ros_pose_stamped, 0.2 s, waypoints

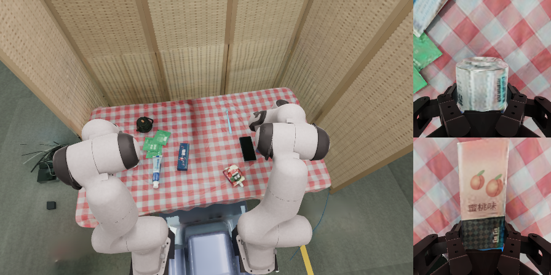R 547 -396 28, 1 0 -100, -48 -88 0, 51. L 428 399 35, 0 0 -100, -79 61 0, 64. Camera -96 -2 1202, 49 -3 -87, -4 -100 1
right_pose: {position: {x: 0.5472, y: -0.3962, z: 0.0277}, orientation: {x: 0.968, y: -0.249, z: 0.003, w: 0.000}}
right_gripper: {position: 0.0510}
left_pose: {position: {x: 0.4278, y: 0.3986, z: 0.0345}, orientation: {x: -0.440, y: 0.898, z: 0.002, w: 0.001}}
left_gripper: {position: 0.0639}

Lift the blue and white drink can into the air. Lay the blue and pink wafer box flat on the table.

right_pose: {position: {x: 0.5422, y: -0.3673, z: 0.0595}, orientation: {x: 0.955, y: -0.297, z: 0.000, w: 0.001}}
right_gripper: {position: 0.0113}
left_pose: {position: {x: 0.4279, y: 0.3860, z: 0.0801}, orientation: {x: -0.529, y: 0.848, z: 0.014, w: 0.019}}
left_gripper: {position: 0.0237}
